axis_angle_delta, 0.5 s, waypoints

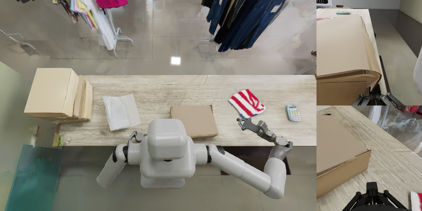R 234 -492 193, 62 72 -32, 78 -58 22, 0. L 117 -75 74, -2 -99 -15, -100 1 8, 0. Camera -38 41 1222, 34 0 -94, 0 -100 0

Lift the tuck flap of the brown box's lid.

right position: 0.0 0.0 0.0; rotation: 0.50 -0.85 -0.17 0.1; gripper: 0.0
left position: 0.8 -0.1 5.4; rotation: -0.83 -0.56 0.01 5.9
